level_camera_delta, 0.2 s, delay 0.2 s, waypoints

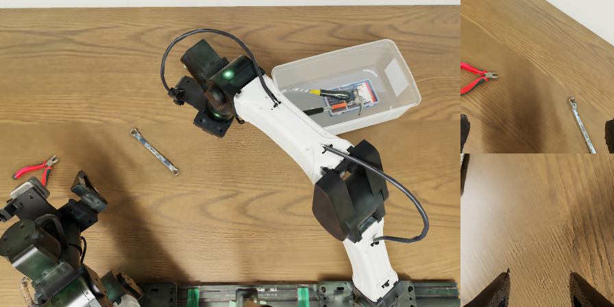R -36 781 348, -20 97 15, 42 -6 91, 43. L -305 702 169, -29 46 84, 83 -31 46, 94. Camera 904, 0 95 33, 100 0 0

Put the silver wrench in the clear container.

R396511458500528513501 L500499500501500500500
